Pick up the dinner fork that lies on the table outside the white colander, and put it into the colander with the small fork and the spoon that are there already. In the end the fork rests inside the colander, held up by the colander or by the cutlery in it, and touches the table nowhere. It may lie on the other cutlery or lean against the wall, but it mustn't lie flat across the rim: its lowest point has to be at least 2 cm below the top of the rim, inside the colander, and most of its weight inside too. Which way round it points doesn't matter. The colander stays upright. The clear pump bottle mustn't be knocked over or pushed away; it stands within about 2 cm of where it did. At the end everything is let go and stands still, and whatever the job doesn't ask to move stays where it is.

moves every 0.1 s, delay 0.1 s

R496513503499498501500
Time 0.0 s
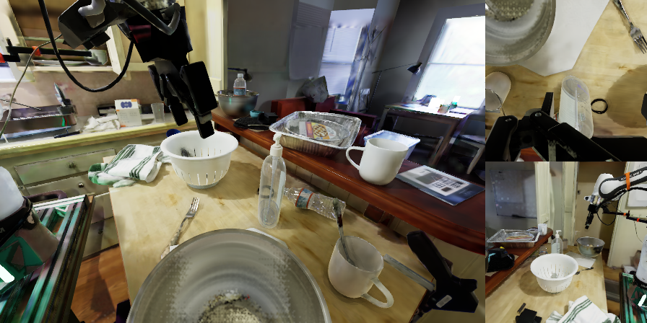C526 R475528333521597511436505577088e343448310

R492525505499496501500
R488537508498494502500
R487544509497492501500
R487546510497491501500
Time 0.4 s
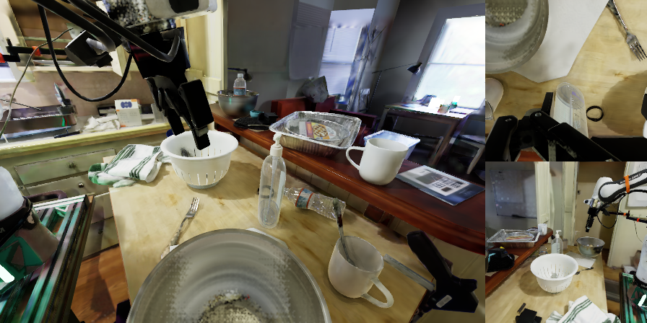C526 R472535335518598511434504575088e344448310

R487546509497490501500
R487546509496490501500
R487545508496490501500
R488545508497491501500
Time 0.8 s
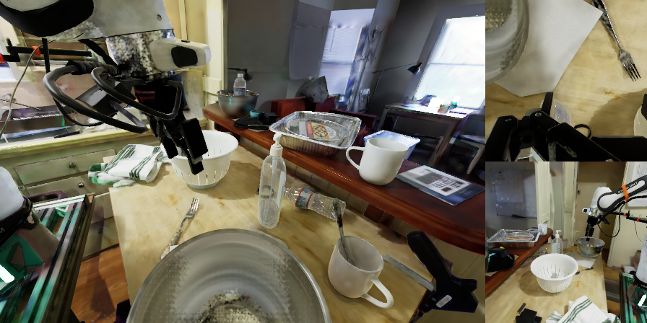C526 R467549338515598510428504570088e346447311

R488545508497491501500
R489543507497491501500
R493532505498492500500
R494527504498493500500
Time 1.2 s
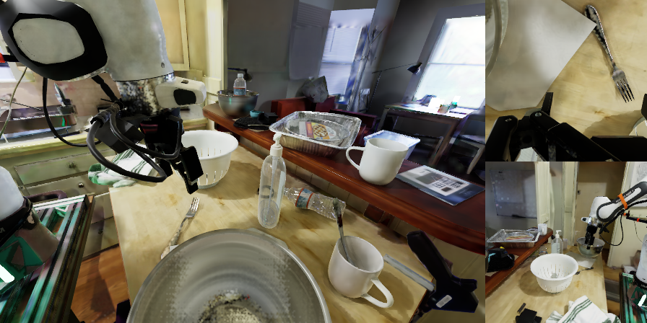C526 R463560340512599508424504565088e350446312

R496522503498494500500
R496520502498494499500
R497518502499495499500
R498516501499495499500
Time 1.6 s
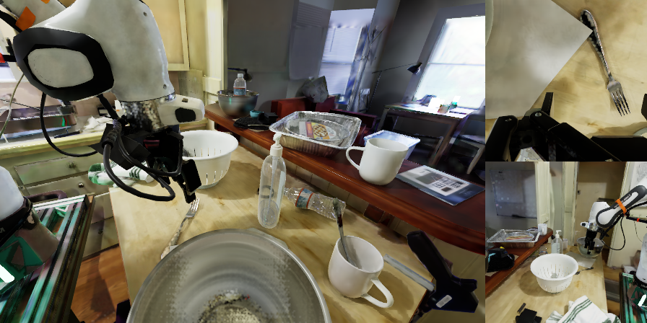C526 R460569342510599507421504561088e355445313

R499513501499496499500
R499511501499496499500
R499510501499496499500
R499510501499496499500
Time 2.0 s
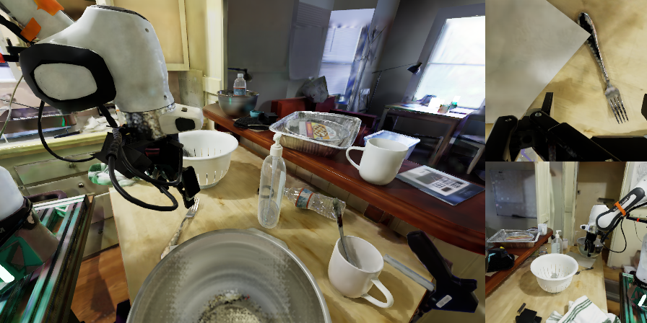C526 R459573343509599507419503559088e357444314

R500509501499497499500
R501507500499497499500
R502504500
R502502499
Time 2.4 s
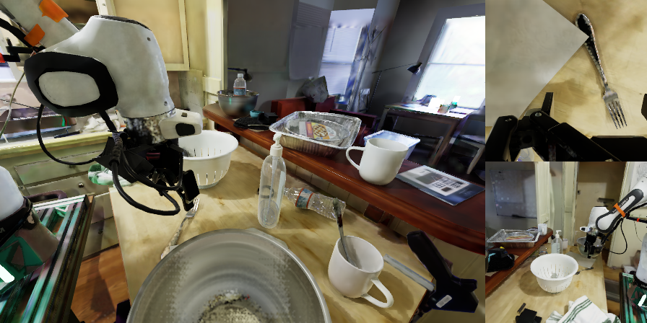C526 R458575343508599506418503558088e359444315

R502501499
R502500499
R502500499
hold
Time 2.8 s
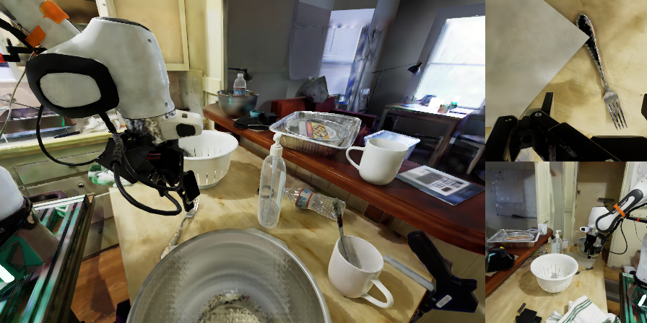C526 R459575343509599506418504557088e360444315

hold
hold
hold
hold
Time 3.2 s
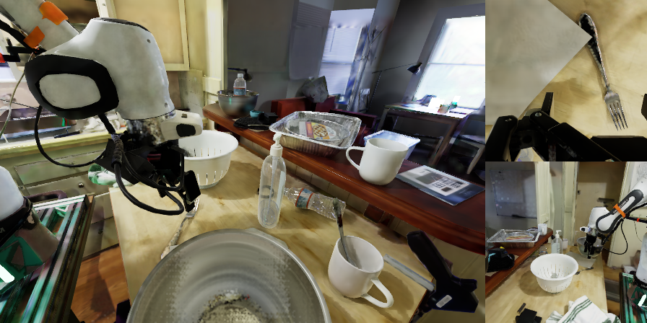C526 R459576343510599506417505556088e360444315

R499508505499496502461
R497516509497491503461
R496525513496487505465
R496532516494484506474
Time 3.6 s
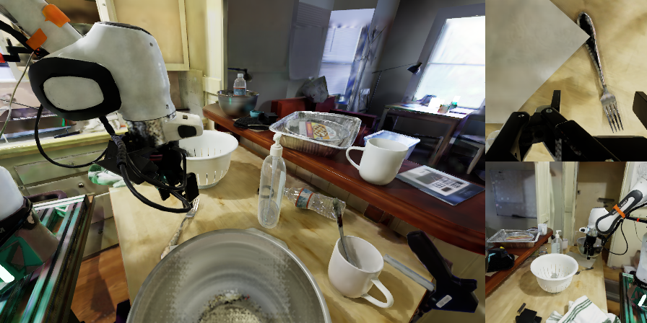C526 R458577344508600505414504551070e362444316

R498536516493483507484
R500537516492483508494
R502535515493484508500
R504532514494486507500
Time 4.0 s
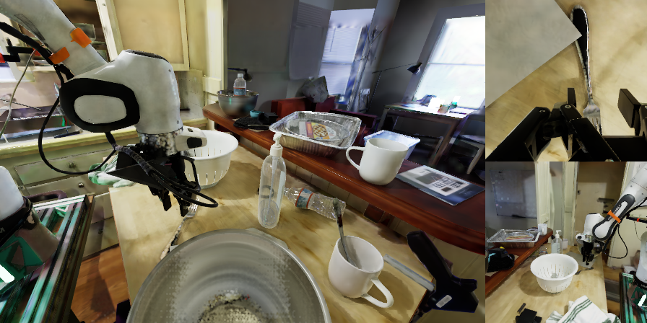C526 R454587349502600500406502535049e372443321

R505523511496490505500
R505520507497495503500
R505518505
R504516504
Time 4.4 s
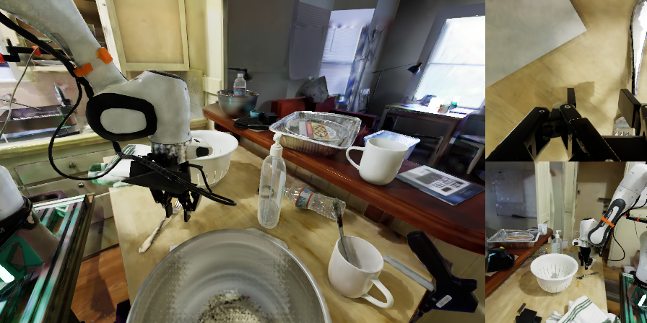C526 R454594351498600495403499524049e382444328

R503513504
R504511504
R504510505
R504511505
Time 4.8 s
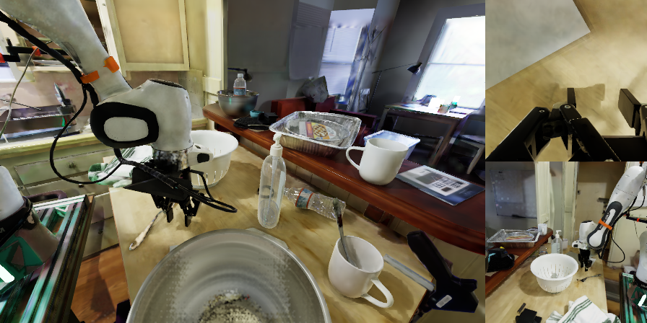C526 R455598351498600494403499523049e385445332

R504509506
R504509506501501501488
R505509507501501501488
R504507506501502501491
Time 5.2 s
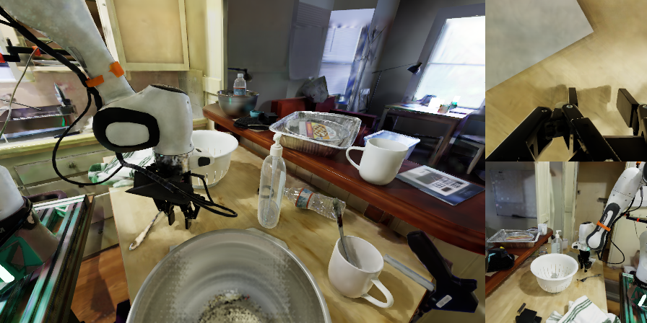C526 R455600351498600494403499523041e388445334

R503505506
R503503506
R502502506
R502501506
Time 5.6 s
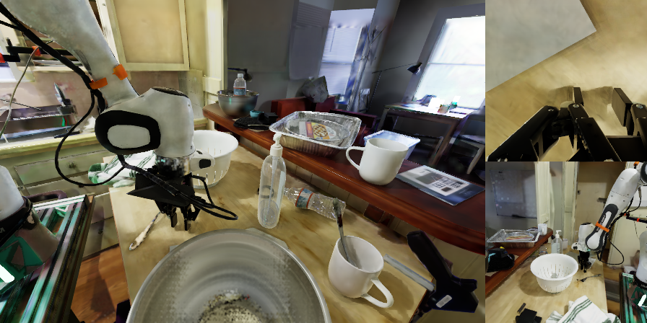C526 R455601351498600494403499523037e389446335

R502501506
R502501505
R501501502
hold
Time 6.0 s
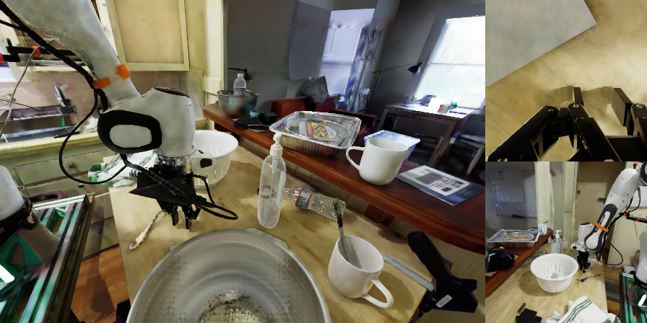C526 R456601353498600495403499524037e389446336

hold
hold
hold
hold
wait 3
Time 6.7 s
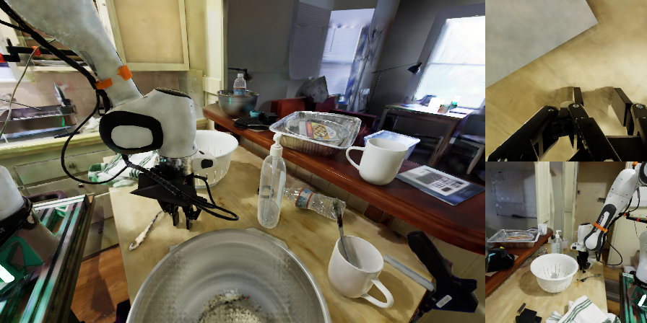C526 R456602353497600495403499525037e390446336

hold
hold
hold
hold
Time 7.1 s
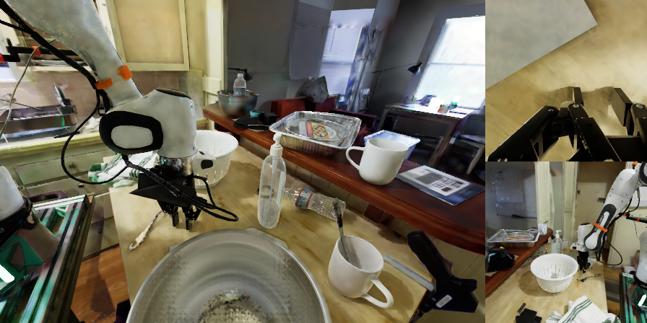C526 R456602352497600495403498525037e390446336

R490486503501501502507
R481474506501502505507
R466464511503503507505
R456458514503504508500
R454473514503505507500
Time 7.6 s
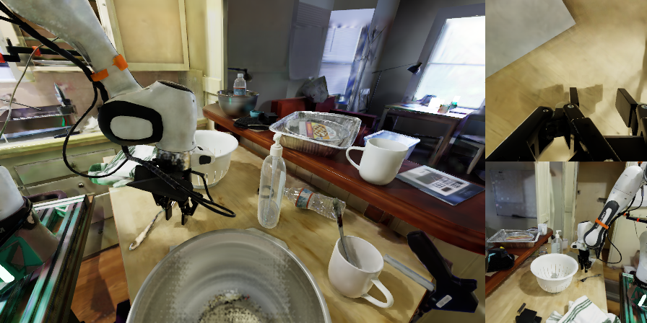C526 R452598354491599495404492525044e386445333

R456490511503505506500
R461505508502505505500
R472509506501504504500
R481513506500503502500
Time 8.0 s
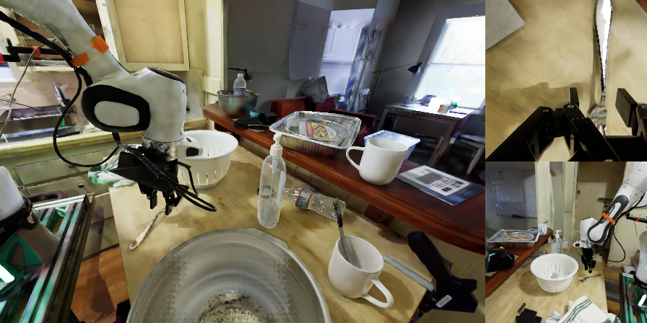C526 R440592357482598499405483528044e376443326

R489514506
R493517505
R496516504
R498517504
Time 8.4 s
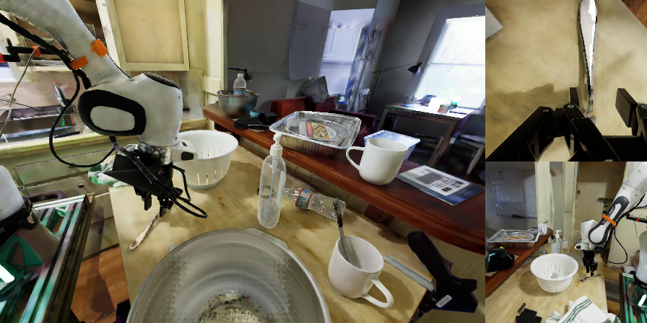C526 R436595357480598500406481529044e377443326

R499517504
R500517504
R500515503
R500515503500500498488
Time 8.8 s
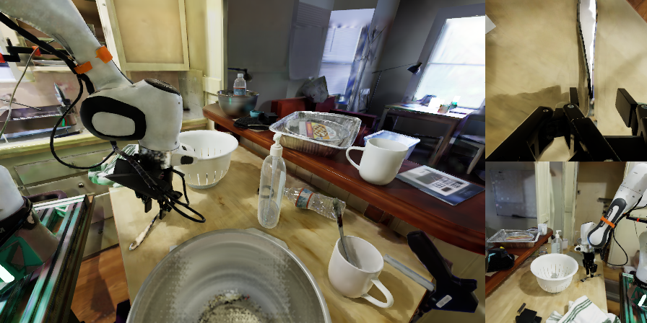C526 R436597358480598500407481530044e379443328

R501514503500500498488
R501512503500500498492
R501510502
R502508502
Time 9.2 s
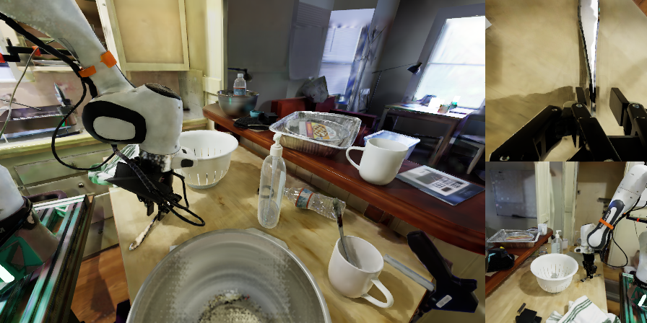C526 R435599358480598500406480530032e382444331

R502506502
R502506502
R501505501
R500504500
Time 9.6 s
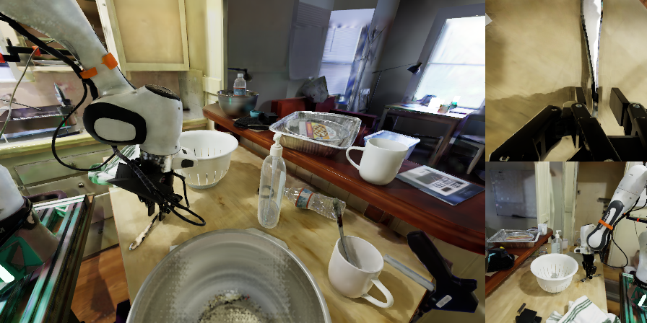C526 R436600359481598500406482529032e382444331

R500503499
hold
hold
hold
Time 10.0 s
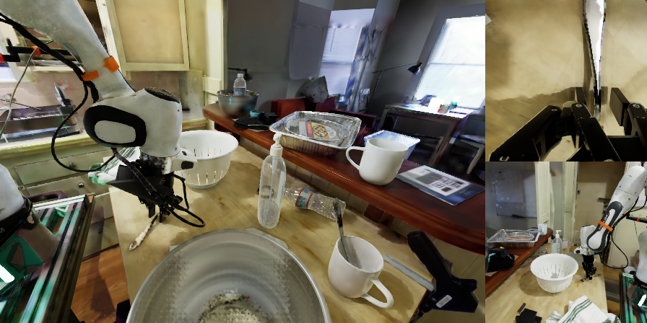C526 R436601359481598499406482530032e383444332

hold
hold
R499499500500500500467
R499499500500500500467
R499499500500500500471
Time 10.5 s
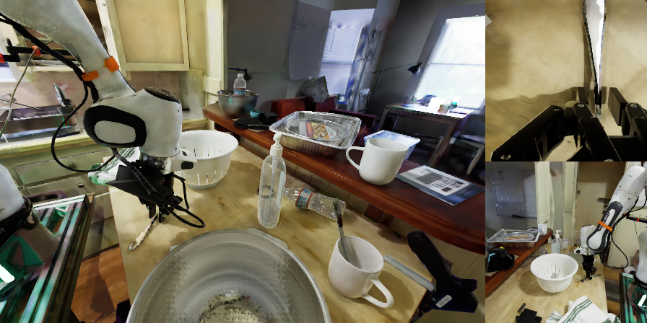C526 R436602359481598499406482530024e384444332

R499499500500500500481
R500499501500500500490
R500499501500501500492
R500498500500501500492
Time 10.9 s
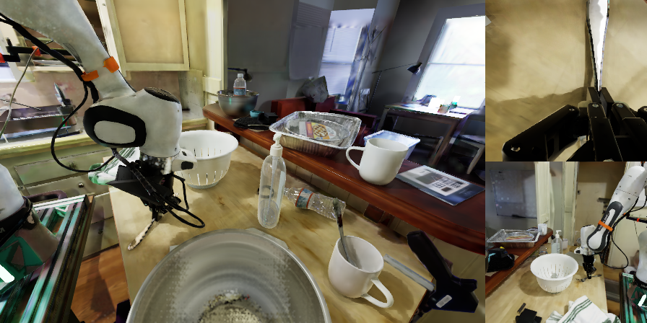C526 R436602359481598499406482530008e384444332

R500498500500501500492
R500498500
R500498500
R500498500
R500499500
R498489494501500500492
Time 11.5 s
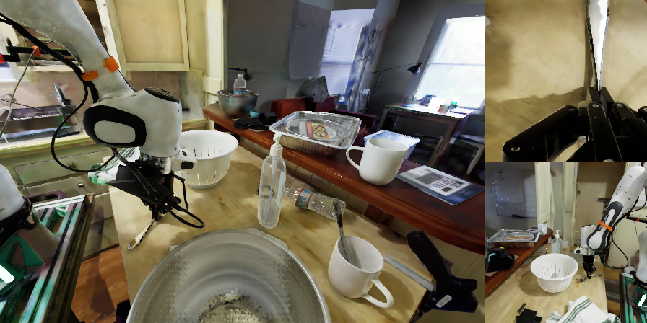C526 R436601359481598500406482530008e383444332

R496480487502499499492
R494460477504499499492
R492443469505499498492
R493428472507499497492
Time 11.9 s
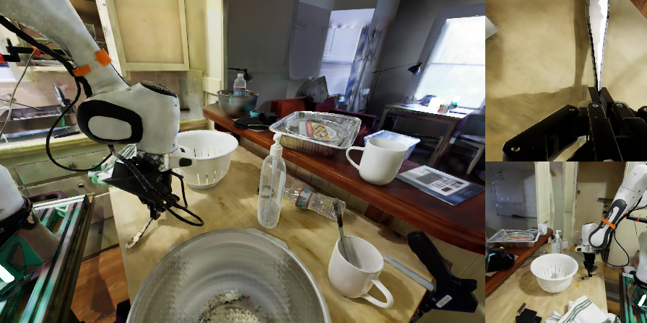C526 R436597356482598500406482530008e377444326

R494419479508500496492
R498419497509499495492
R502421511508498494492
R509431527507498495492
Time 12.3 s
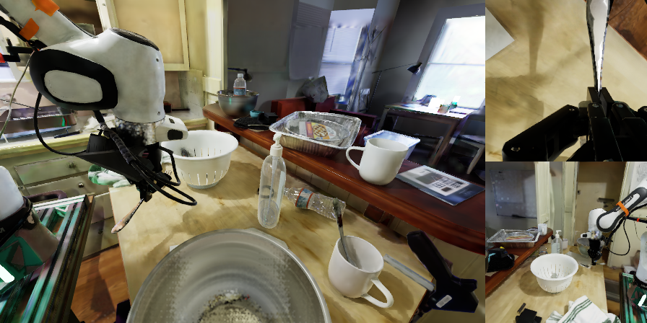C526 R436575352484598509406482529008e355446309

R515440540505498496492
R512461534503498498492
R507479523
R503493510
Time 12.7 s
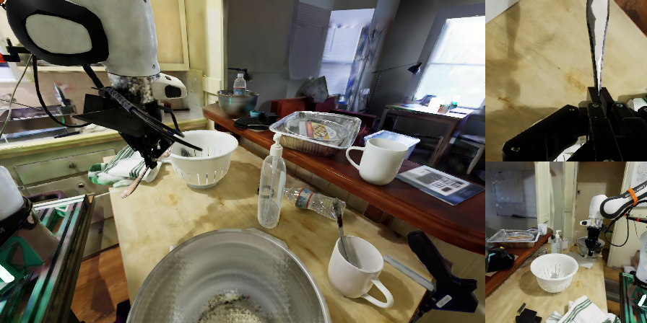C526 R439558361491598516404487526008e345450302

R502498503498500503492
R502499502498500503492
R502498502498500503492
R503499502
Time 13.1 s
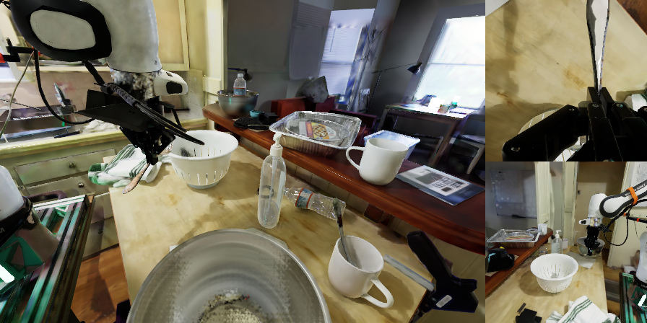C526 R439557362490598516404486526008e345450302

R503500501
R502501501
hold
hold
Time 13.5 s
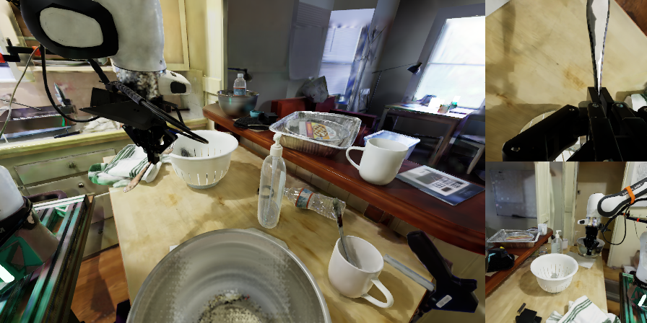C526 R439557363488598514405485526008e347449304

hold
hold
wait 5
R503492513502500499492
R508486525
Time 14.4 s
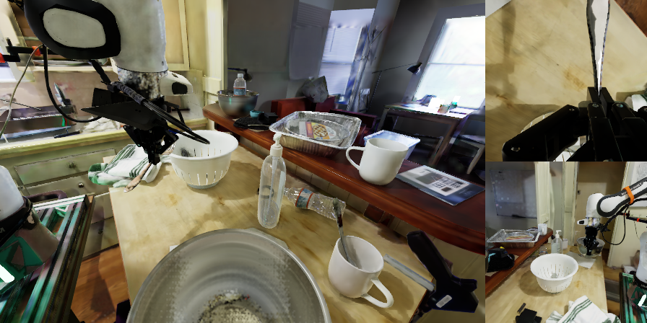C526 R440557363488598514405484526008e348448304

R509485527502499498492
R512484533502499498492
R515485536
R518486539501500499492
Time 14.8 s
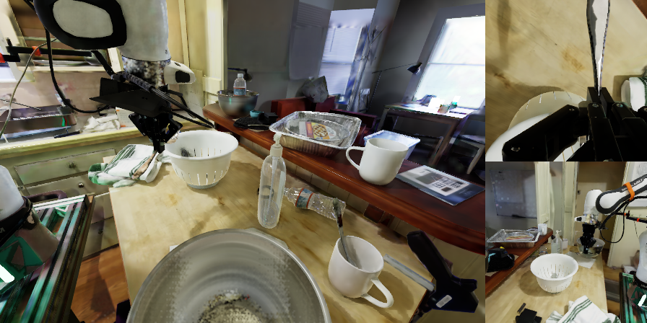C526 R441552371490598518404486524008e350448304

R520488542501500499492
R522491543501500499492
R523493544502500499492
R526496545502500498492
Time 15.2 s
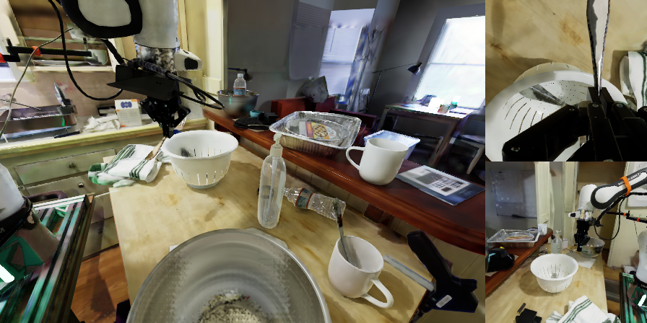C526 R443547382490597520404486523008e354446306

R527499546502500497492
R527501546502500497492
R527506547503500497492
R527510548504501496492
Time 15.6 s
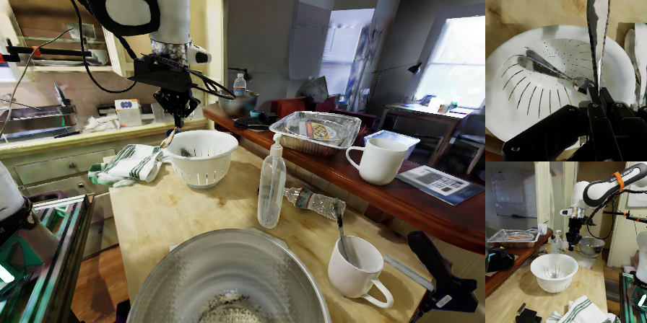C526 R448543397492597524403486521008e362444313

R527513546504500496492
R526522543504500496492
R526530540505499495492
R526535536505498495492
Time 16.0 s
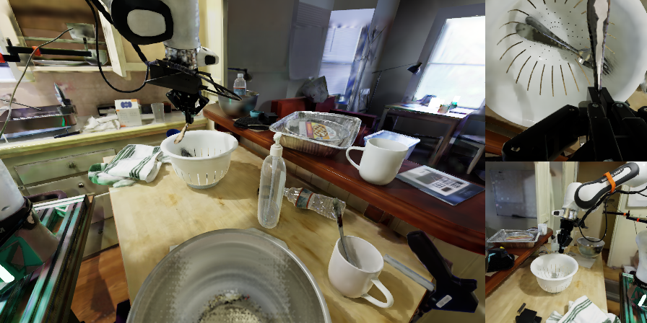C526 R452545411494595530403487521008e369443321

R523544526505498495492
R520550517505498494492
R518553510505498494492
R514554500505498494492
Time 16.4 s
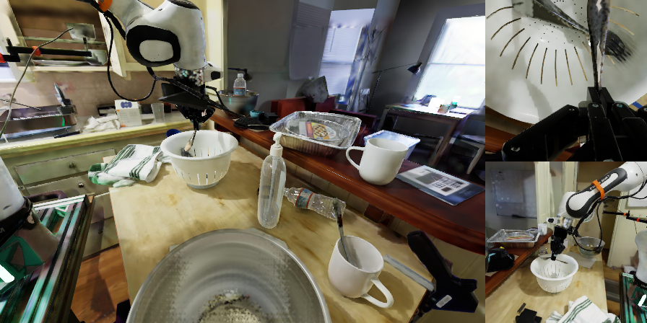C526 R456555420496593537403488520008e375443330

R511550493504498495492
R510544488502499495492
R509537487501499494492
R509530488501499494492
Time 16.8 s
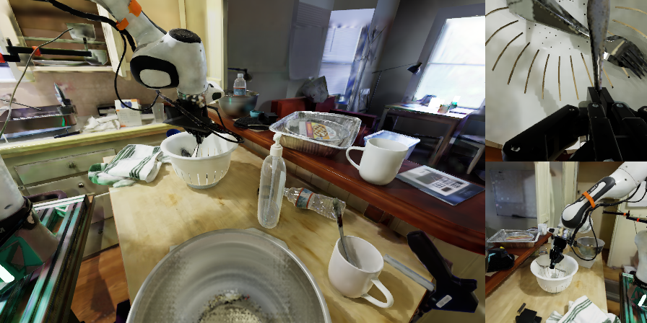C526 R457567421497591542402488518008e380444337

R507525488500499495492
R507522487499499495492
R507520486499499495492
R507520486499500495492
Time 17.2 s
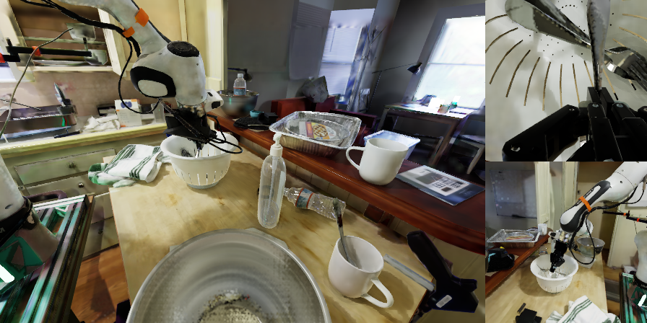C526 R456572421498590544402489517008e382445340

R507520486499500496492
R507520485498500496492
R507518486498499496492
R508516486498500496492
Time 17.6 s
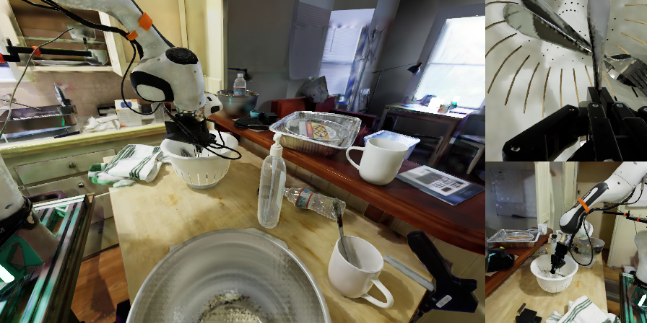C526 R456575420498589545402489517008e383445341

R508513487498500496492
R508511487497500495492
R508510488497500495492
R507510488497500496492
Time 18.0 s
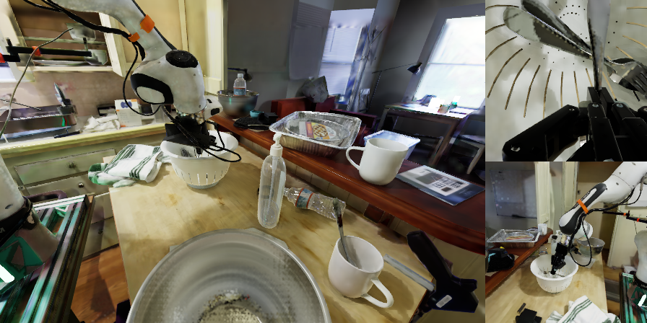C526 R456576419499589545402490517008e383445342

R505509490498500497492
R504507493
R502503497
hold
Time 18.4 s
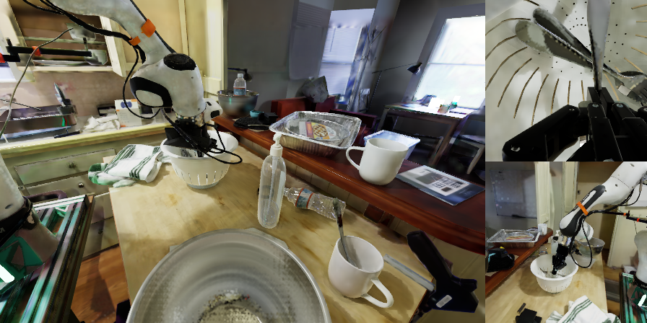C526 R458579417501590543402493517008e384446343

hold
hold
hold
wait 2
R500498500500500500540
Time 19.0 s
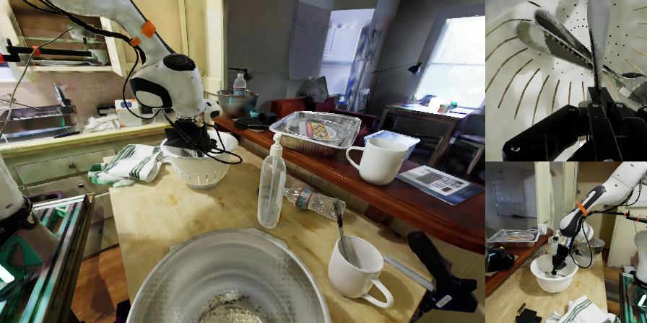C526 R458579417502590543402494517008e384446343

R500497500500500500540
R500496500500500500540
R500495499500500500531
R500484498500500500522
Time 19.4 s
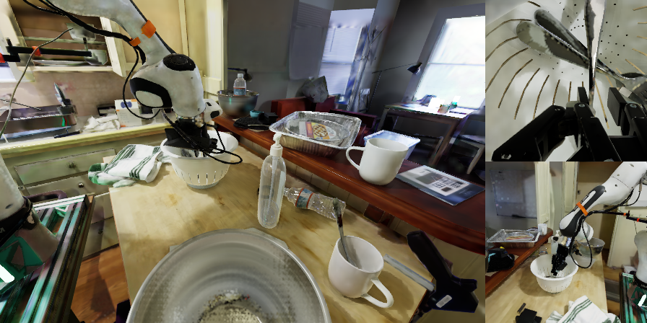C526 R458579417502590543402494517032e384445342

R500474496500500500513
R499452492500500501518
R496435489500500501513
R493423484501500502535
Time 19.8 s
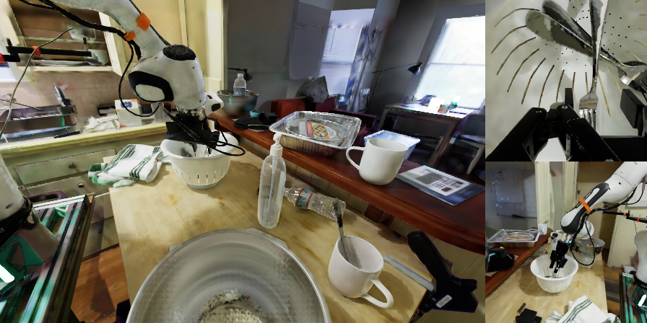C526 R460572417503590543402496517058e381445338

R491417481501500503526
R490440482500501503524
R490465485499501502515
R491488489497501502506
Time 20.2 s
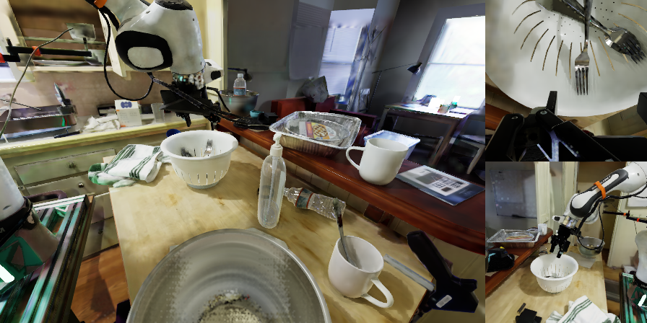C526 R460552415503589546401495516081e373443324

R492503491496500502500
R493507492495500502500
R495506493495500502500
R497504494497500502500
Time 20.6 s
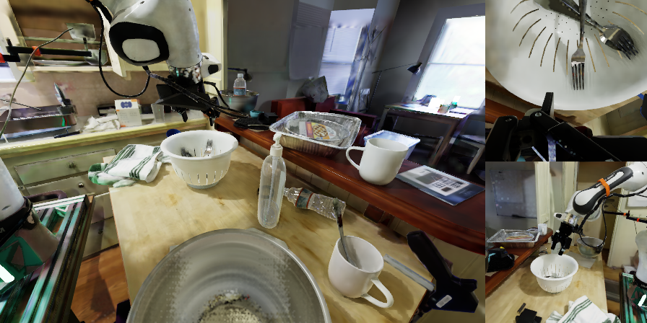C526 R458548413502589546402494517088e370443321

R499501496
R501500498
hold
hold
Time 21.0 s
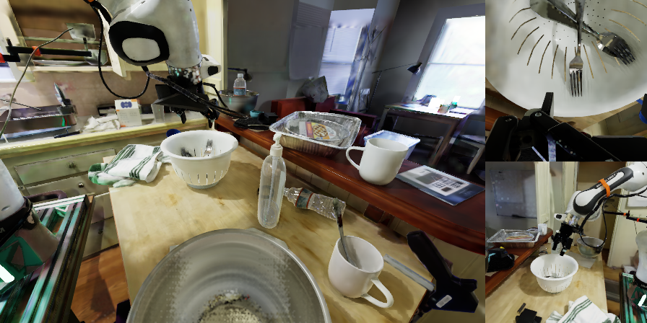C526 R458549412501590544402493517088e370443321

R501499502
hold
hold
hold
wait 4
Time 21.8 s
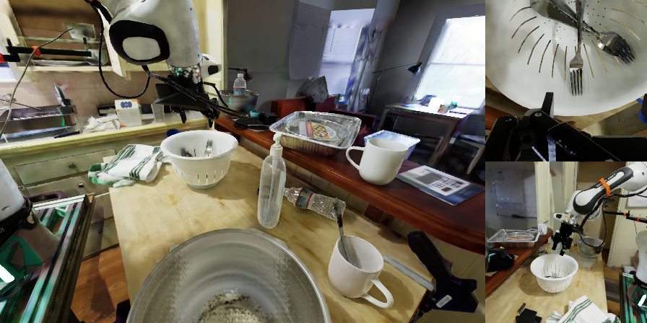C526 R458549412501590544402493517088e370443321

hold
hold
hold
hold
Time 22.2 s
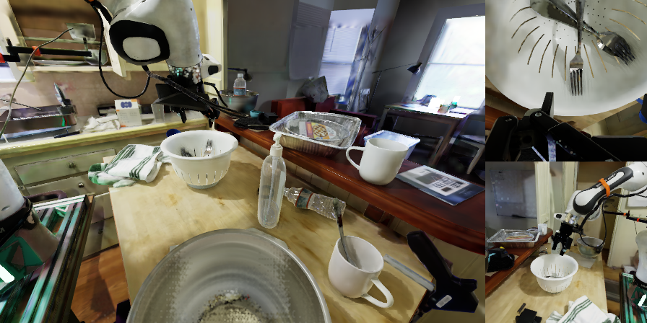C526 R458549412501590544402493517088e370443321

hold
hold
hold
hold
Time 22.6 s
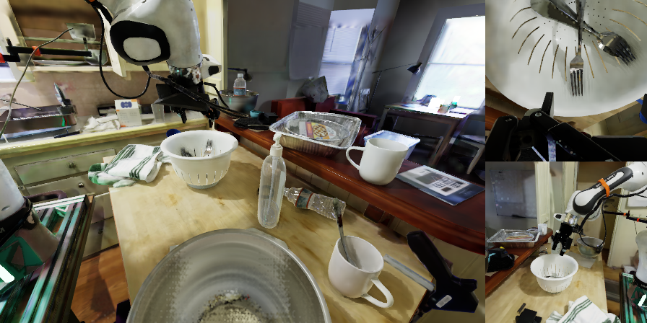C526 R458549412501590543402493517088e370443321

hold
hold
hold
hold
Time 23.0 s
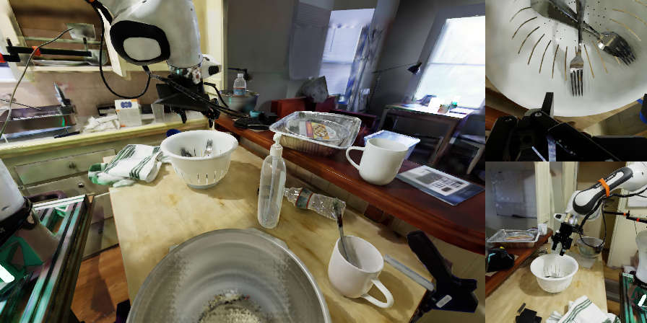C526 R458549412501590543402493517088e370443321

done
